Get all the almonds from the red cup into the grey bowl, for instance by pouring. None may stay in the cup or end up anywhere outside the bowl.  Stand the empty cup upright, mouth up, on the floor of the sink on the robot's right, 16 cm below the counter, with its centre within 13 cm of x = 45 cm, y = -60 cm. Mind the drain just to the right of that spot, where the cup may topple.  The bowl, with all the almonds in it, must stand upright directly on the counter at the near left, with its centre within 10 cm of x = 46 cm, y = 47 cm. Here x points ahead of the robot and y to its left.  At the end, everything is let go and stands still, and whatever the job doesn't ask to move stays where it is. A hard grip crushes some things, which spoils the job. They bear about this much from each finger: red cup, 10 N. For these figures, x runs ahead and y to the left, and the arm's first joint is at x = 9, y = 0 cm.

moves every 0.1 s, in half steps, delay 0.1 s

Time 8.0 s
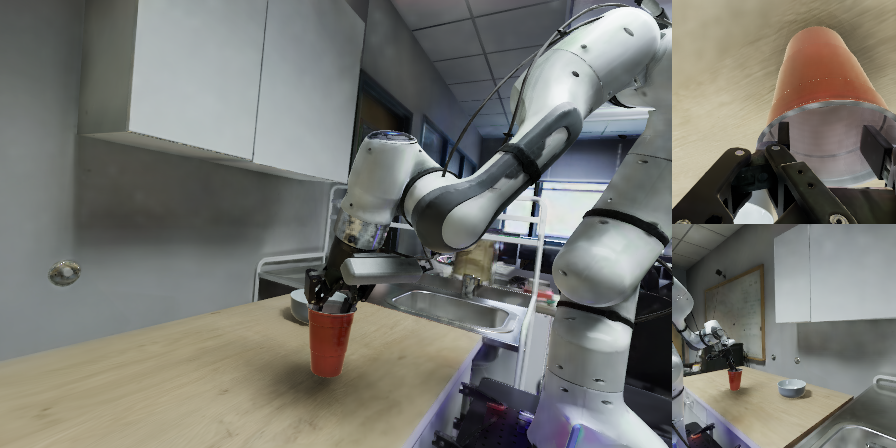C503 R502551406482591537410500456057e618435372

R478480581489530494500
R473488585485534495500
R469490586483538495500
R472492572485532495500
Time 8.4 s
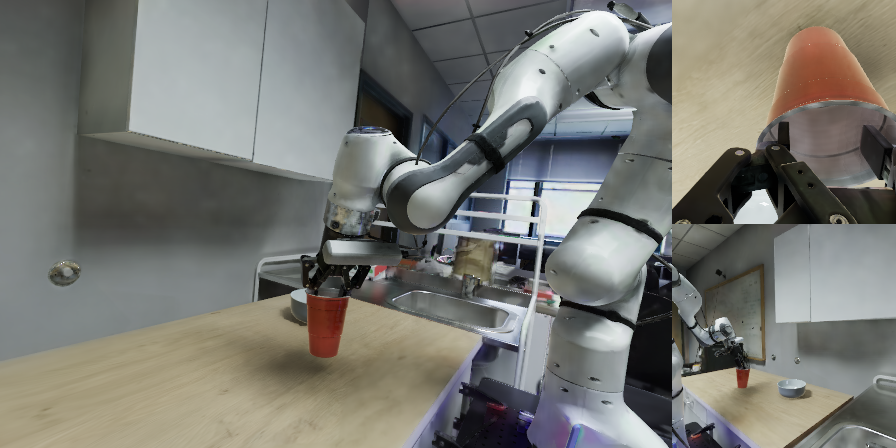C503 R500548419489593535404500470057e612435377

R470492572479534494500
R469494574475538494500
R467494576470540495500
R465496577466542496500
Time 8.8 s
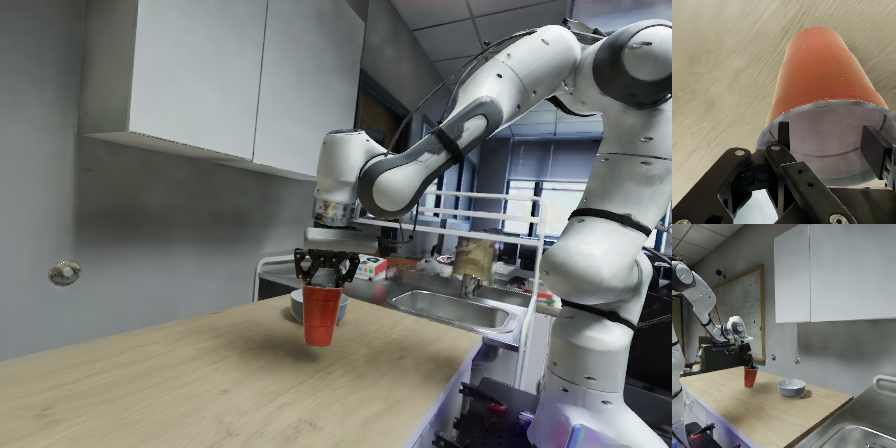C503 R497548431497596528401500489057e605434388

R466498569462540498500
R465500561459540501500
R466498555457540503500
R465496551459540505500
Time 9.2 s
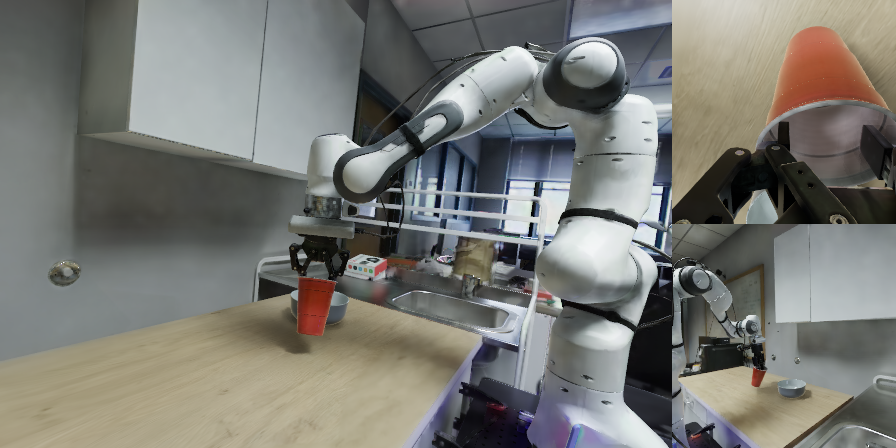C503 R494549443501599512400499510057e598436402

R466494547458538507500
R466494545458538507500
R466492545458536509500
R466492545458536511500
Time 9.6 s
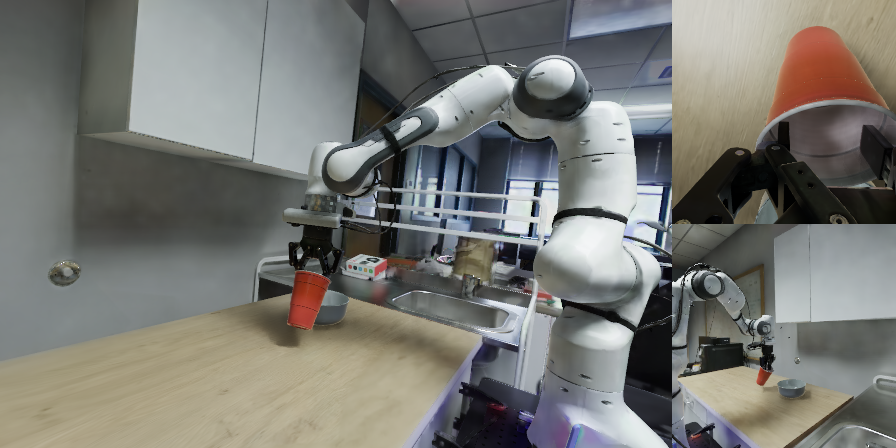C503 R490550452497600493404499530057e595439413

R466492543459536515500
R466490543459534517500
R466490543460532520500
R466488543462532522500
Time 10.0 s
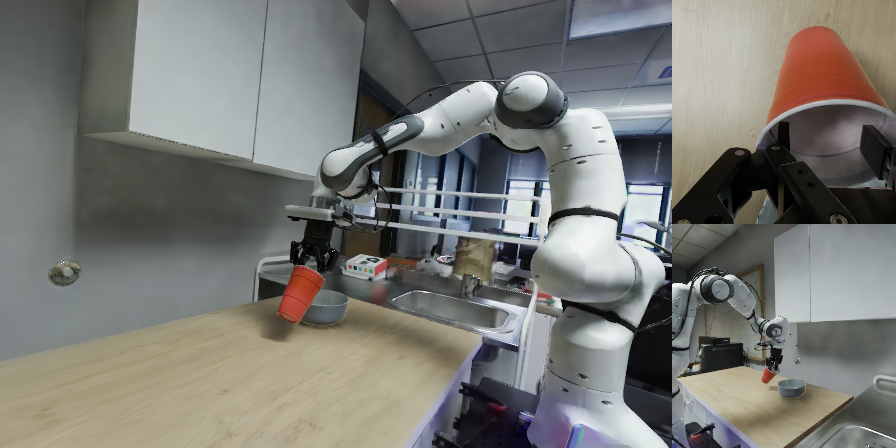C503 R486551460486596476413500549057e594443423

R467488541464528522500
R467486537470524521500
R470486531476520520500
R475486518483512515500
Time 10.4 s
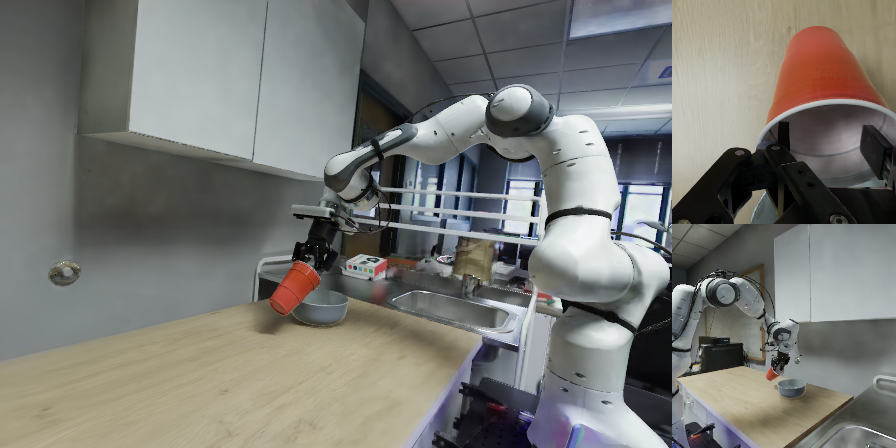C503 R484551467473589464422501562057e594446430

R477486514487510514500
R478486512489510514500
R477486514491510515500
R479486517491510515500
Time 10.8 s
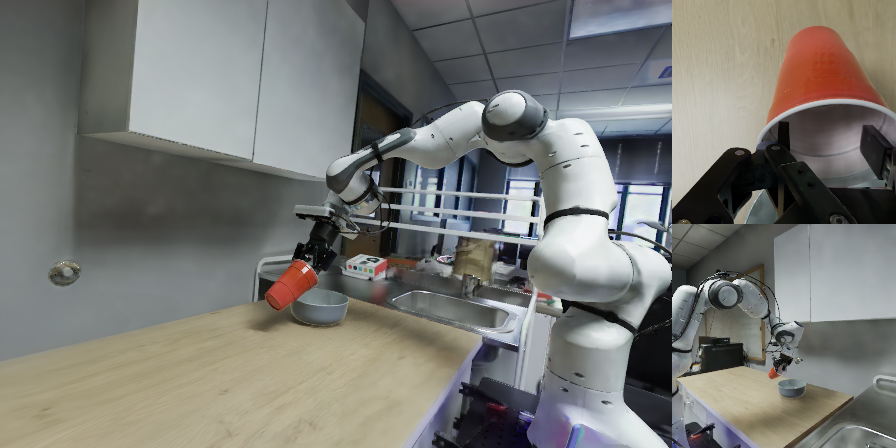C503 R482551470466585460426503568057e595447433

R481488519491510515500
R481488519491510515500
R482488513494506513500
R485488508496502510500
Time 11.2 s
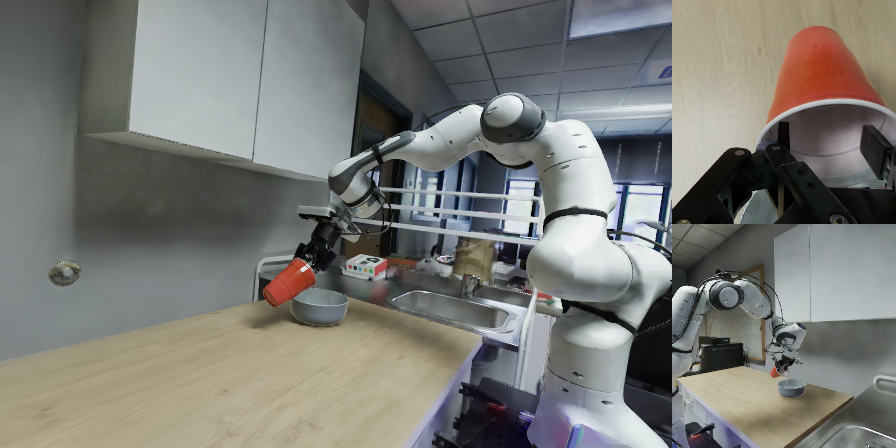C503 R481551472460582459430503572057e595448435

R485486504499500508500
R486486500501500508500
R486486500501500508500
R486486498501498506500
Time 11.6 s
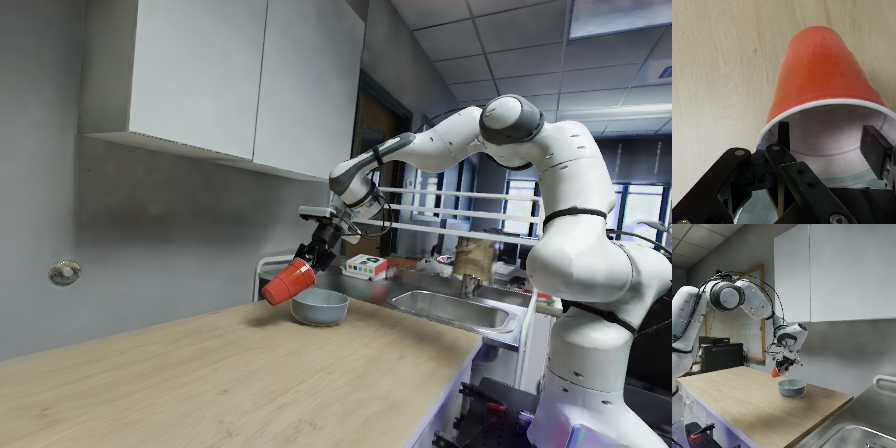C503 R480551473459581458431502573057e595449436

R490488498
R494490497
R496494497
hold
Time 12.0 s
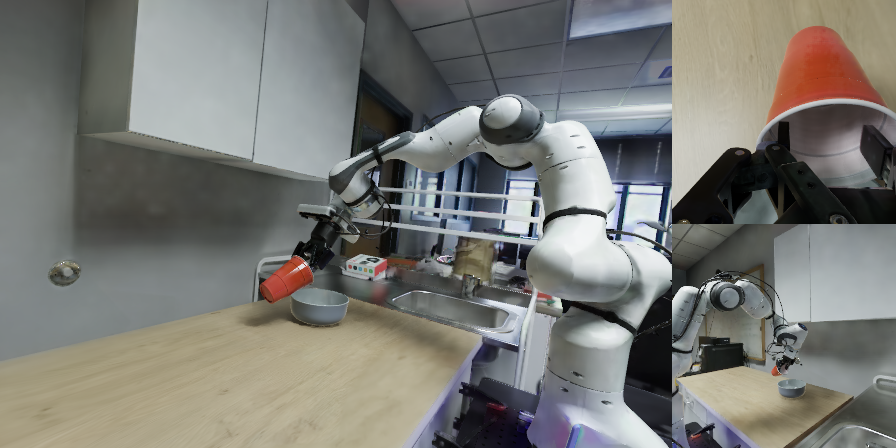C503 R478550473457580458431500572057e595449435

hold
R504500501
R506500501
R506500501
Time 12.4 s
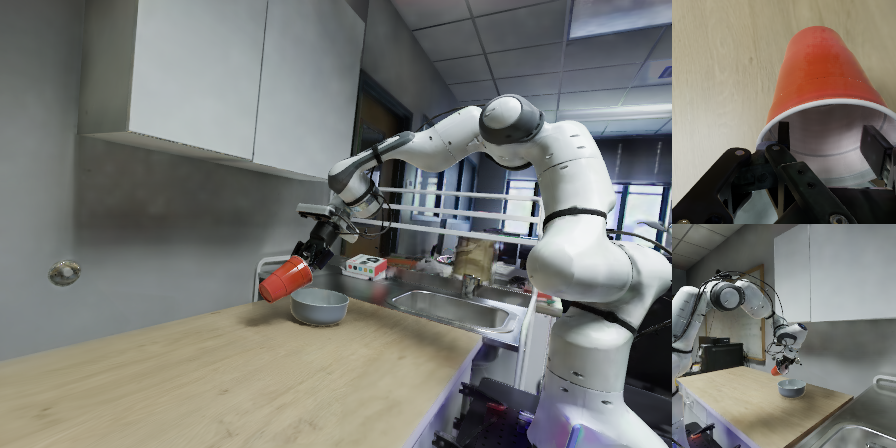C503 R478550473457580458430500572057e595449435

R504498501
R504498499
R502498498
R503500496
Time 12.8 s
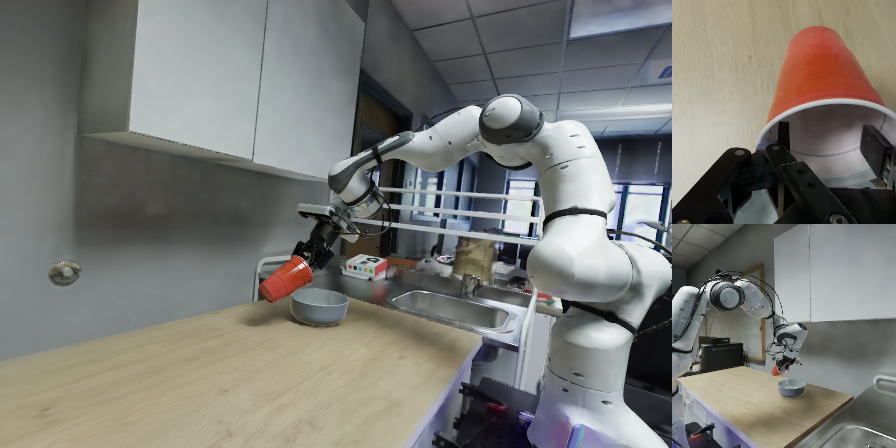C503 R478550473457580458431500572057e595449435

R503500496
R505502497
R505502497
R510504504488500512500
R515508509476500522500
R524514516468500533500
